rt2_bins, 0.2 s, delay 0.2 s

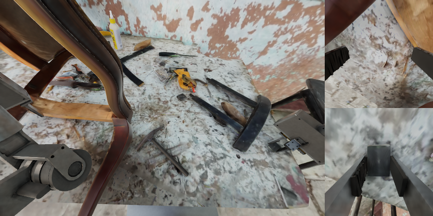R 342 -403 22, 0 0 -100, 88 47 0, 31. L 427 545 99, 4 2 -100, 66 -75 1, 96. Camera 243 122 482, 53 -10 -84, -5 -100 8

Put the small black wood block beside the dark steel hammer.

0 131 162 150 129 127 87 255 128 128 128 128 128 128 2
